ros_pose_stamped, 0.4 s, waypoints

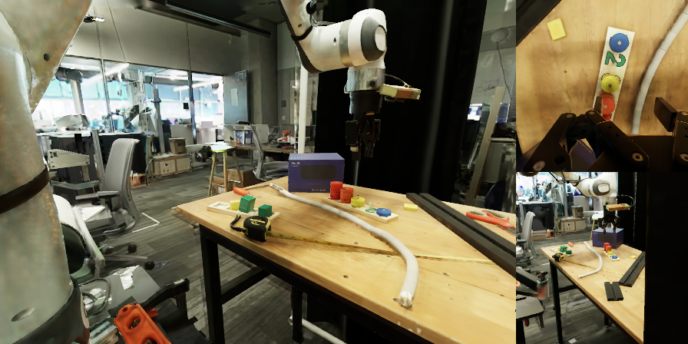R 706 59 159, 1 -2 -100, -100 -1 -1, 61. Camera 53 -282 267, 63 75 -21, 76 -64 -2
pose: {position: {x: 0.7057, y: 0.0587, z: 0.1587}, orientation: {x: 0.712, y: -0.702, z: 0.013, w: 0.004}}
gripper: {position: 0.0606}

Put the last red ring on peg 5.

pose: {position: {x: 0.6912, y: 0.0587, z: 0.1623}, orientation: {x: 0.717, y: -0.697, z: -0.002, w: 0.000}}
gripper: {position: 0.0603}
